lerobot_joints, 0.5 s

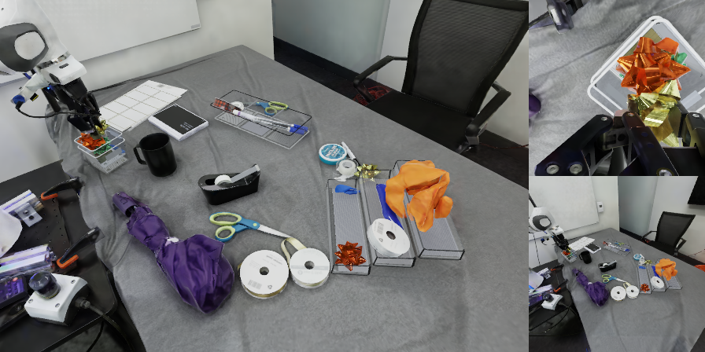R joints 16 -7 15 -167 -14 162 72, 307 177 121, 9 -6 -99, 48 88 -1, 33. Camera 285 -726 614, 39 63 -68, 82 -57 -6
{"j1.pos": 16.2, "j2.pos": -7.4, "j3.pos": 14.9, "j4.pos": -166.6, "j5.pos": -14.4, "j6.pos": 161.8, "j7.pos": 72.0, "grip.pos": 37}

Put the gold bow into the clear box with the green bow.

{"j1.pos": 15.3, "j2.pos": -5.0, "j3.pos": 15.1, "j4.pos": -165.6, "j5.pos": -16.0, "j6.pos": 163.6, "j7.pos": 73.2, "grip.pos": 0}
